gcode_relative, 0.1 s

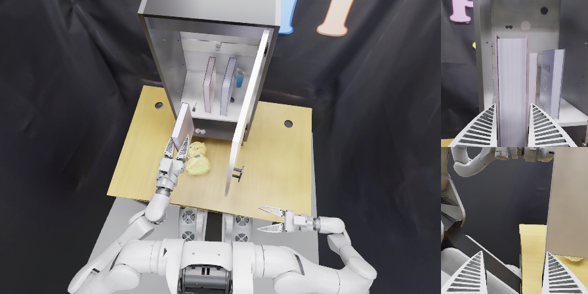R 156 -228 231, 8 98 -20, 100 -8 1, 88. L 462 150 478, 98 -17 -8, -17 -98 0, 46. Camera 51 -27 1420, 37 0 -93, 4 -100 1

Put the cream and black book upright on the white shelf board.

T1 G91 G1 X0.0 Y0.0 Z0.0 A0.0 B0.0 C0.0 S90.1
T2 G91 G1 X14.2 Y-0.7 Z5.5 A0.1 B0.3 C1.3 S0.0
